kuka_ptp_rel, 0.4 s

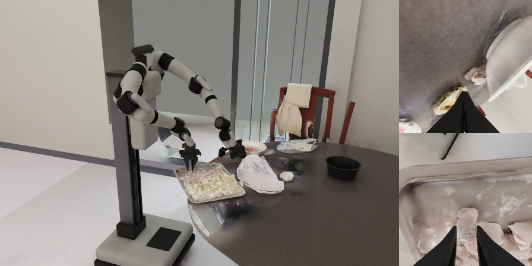R joints -52 60 -84 -123 -28 26 -60, 313 -146 35, -1 0 -100, 83 55 -1, 21. L joints -65 -6 -95 -44 -58 -21 -74, 544 76 45, 42 61 -67, -15 77 61, 0. Camera 906 -1659 820, -32 88 -34, 94 34 0

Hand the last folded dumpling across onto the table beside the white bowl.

R: PTP_REL {A1 0.58, A2 -0.20, A3 -0.20, A4 0.76, A5 -0.49, A6 -0.45, A7 0.40}
R: GRIP(22.2)
L: GRIP(0.5)
